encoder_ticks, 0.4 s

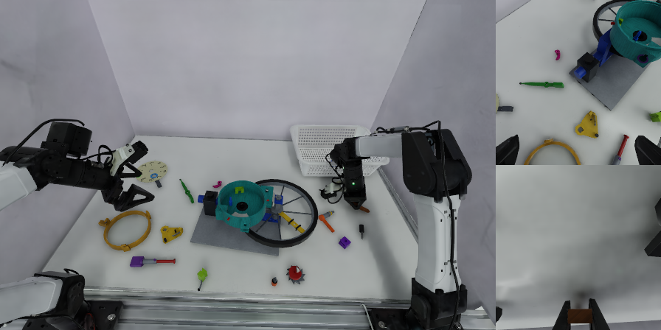R joints 12 126 89 -64 18 -60, 368 -376 19, -10 -34 -94, 96 -29 0, 16. L joints -5 58 50 -45 34 37, 250 283 213, 44 -60 -67, -81 -59 0, 95. Camera -174 11 666, 75 0 -66, 2 -100 2
2181,3478,3062,1324,2253,1370,16,1987,2707,2621,1533,2435,2465,95

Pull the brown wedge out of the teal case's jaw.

2183,3478,3064,1329,2239,1376,13,1987,2707,2621,1533,2435,2465,95
